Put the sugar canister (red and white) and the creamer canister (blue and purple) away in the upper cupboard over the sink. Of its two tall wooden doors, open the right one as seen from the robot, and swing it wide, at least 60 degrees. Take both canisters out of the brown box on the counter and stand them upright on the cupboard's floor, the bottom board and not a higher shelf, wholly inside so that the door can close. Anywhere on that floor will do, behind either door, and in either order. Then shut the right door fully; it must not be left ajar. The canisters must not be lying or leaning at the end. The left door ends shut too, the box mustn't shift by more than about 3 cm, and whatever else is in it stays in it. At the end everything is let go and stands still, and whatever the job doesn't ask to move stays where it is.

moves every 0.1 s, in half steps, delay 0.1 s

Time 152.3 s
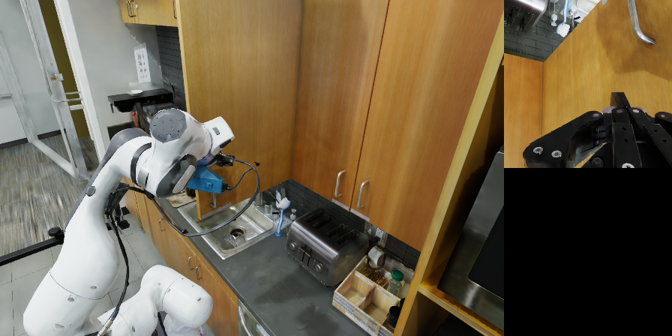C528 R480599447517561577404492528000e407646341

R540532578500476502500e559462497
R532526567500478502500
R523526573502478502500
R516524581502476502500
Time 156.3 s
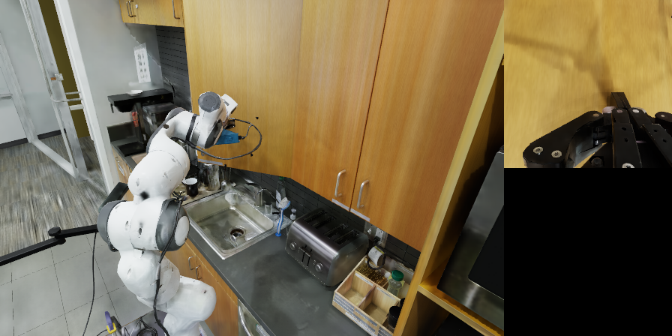C528 R470609548502556583400504499000e437609386

R540488610511506509500
R536490595509506509500
R542490598511506507500
R550490597511508507500
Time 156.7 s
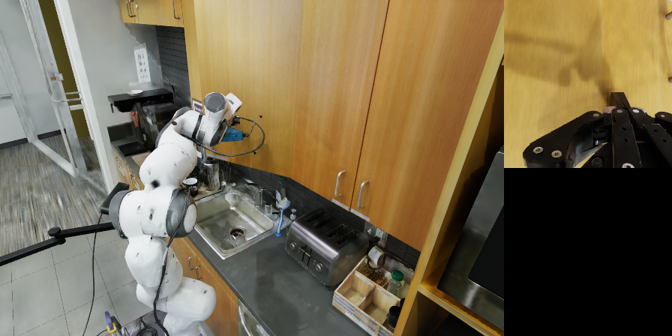C528 R475608559504552586400503502000e440607396

R558490602513508508500
R551492589511508507500
R561494588511508507500
R569494587511508507500
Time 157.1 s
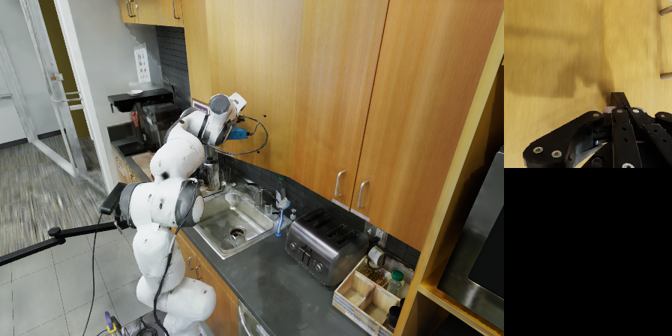C528 R481608570507546588400504506000e443607405

R572494582511508507500
R573494578509508505500
R571494574509508505500
R557494560507506505500
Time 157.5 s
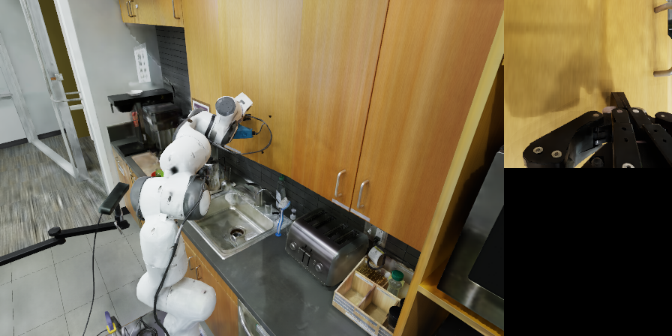C528 R489608578511542590401503511000e446608414

R545496546505504505500
R513498508497508506500
R485498474491512507500
R470498452485514508500
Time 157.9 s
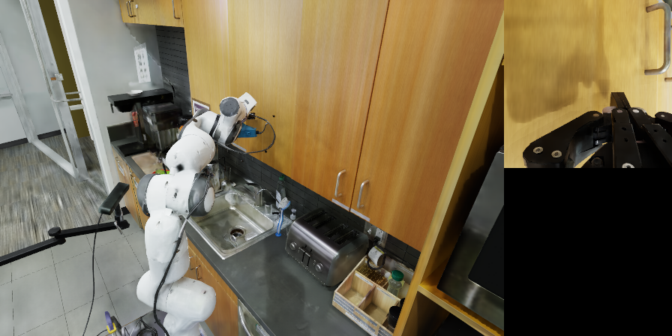C528 R493607582515541590401503515000e447609418

R468504450485512508500
R469510444485510508540
R477516445485510508540
R484522450485512506540
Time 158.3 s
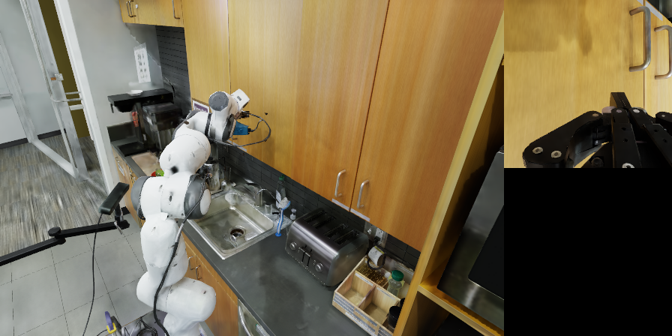C528 R487605577517544588402501519007e446608413

R490522454485512506540
R495520461487510504540
R498518467487508504540
R502518470489508505535
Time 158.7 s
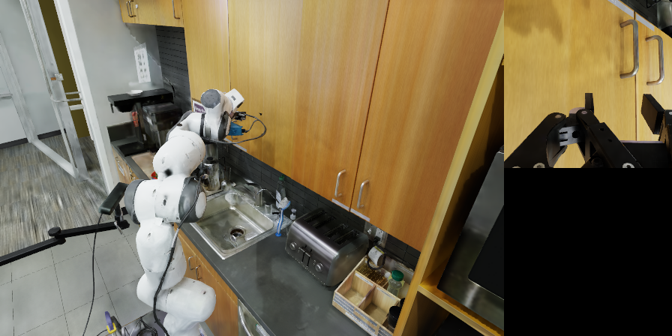C528 R483605572520548585402501522058e443607409

R502516472489508505522
R502516472489510505510
R501516474489510505500
R505514478491508505500
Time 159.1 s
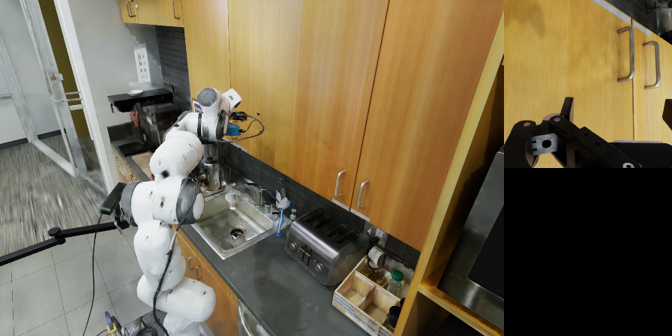C528 R482606570521551584403501523087e442607407

R508514483494506503500
R514514486494506503500
R516514488494506503500
R515514490494506503500
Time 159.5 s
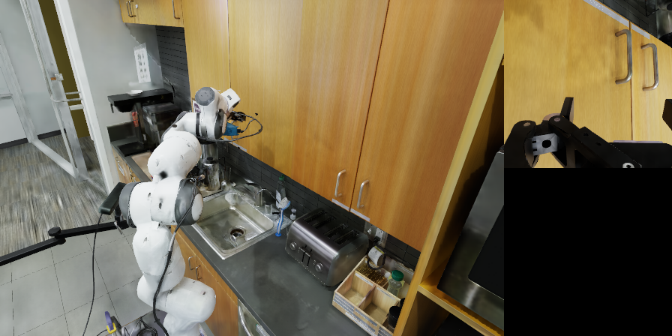C528 R481606568521551583403501524087e442607406

R513514490496506503500
R511510491496504501500
R507506495
R502502496
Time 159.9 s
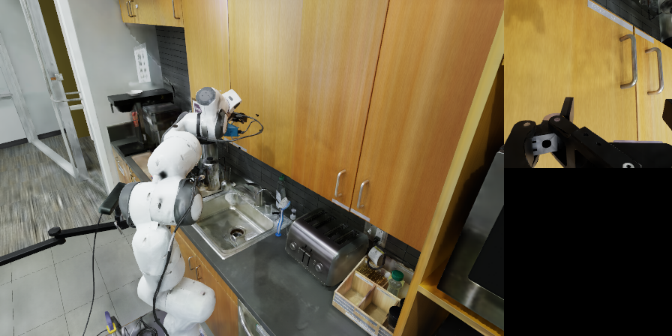C528 R482607567522553582403500526087e441607405

hold
hold
hold
hold
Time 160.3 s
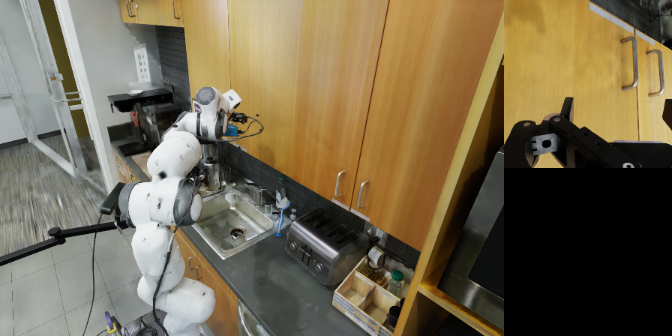C528 R483607567523554581404501527087e441607405

hold
hold
hold
hold
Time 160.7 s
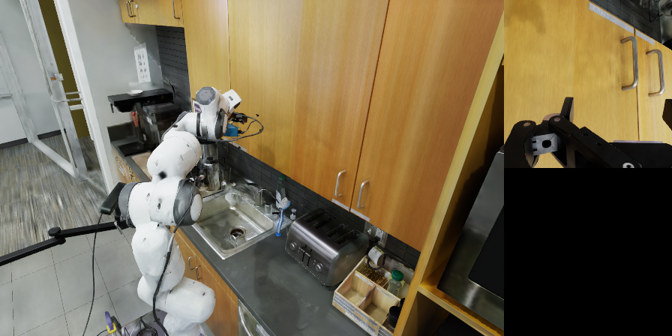C528 R483607567523554581404501527087e441607405

hold
hold
hold
hold
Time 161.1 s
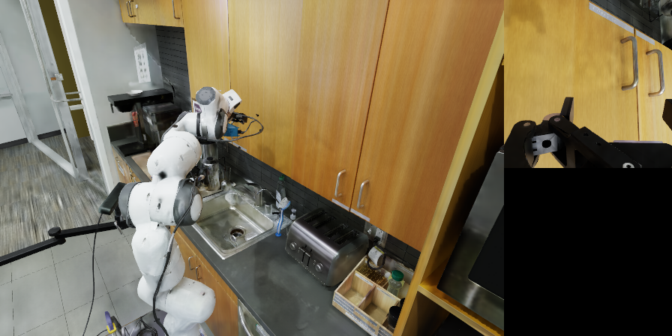C528 R483607567523554581404501527087e441607405

hold
hold
hold
hold
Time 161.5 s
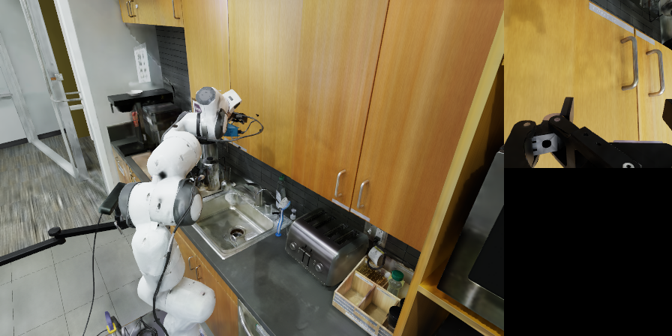C528 R483607567523554581404501527087e441607405

done
